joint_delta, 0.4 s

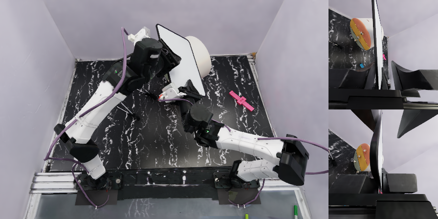R joints 61 71 49 34 52 -57, 294 -75 341, 98 16 13, 1 -67 74, 2. L joints -48 98 123 -49 -22 -59, 334 -17 420, 85 -39 -36, -2 -70 72, 47. Camera -187 11 955, 51 0 -86, -1 -100 -1

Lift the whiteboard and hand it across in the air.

R501498500516502503498 L500499504483499500501
